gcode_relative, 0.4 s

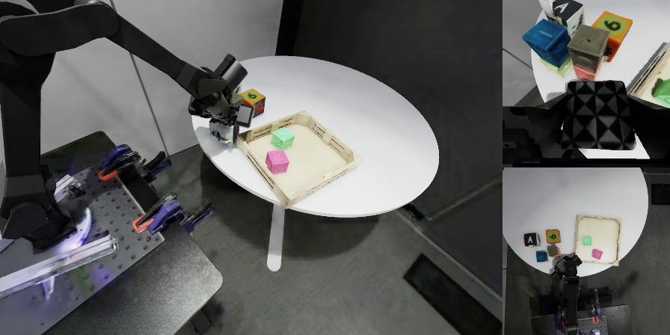R 499 42 88, 53 33 -78, 52 -86 -2, 69. Camera 152 -383 514, 48 41 -78, 71 -70 7

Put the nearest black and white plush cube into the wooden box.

G91 G1 X11.2 Y-30.8 Z78.9 A-0.1 B0.2 C-11.2 S54.8
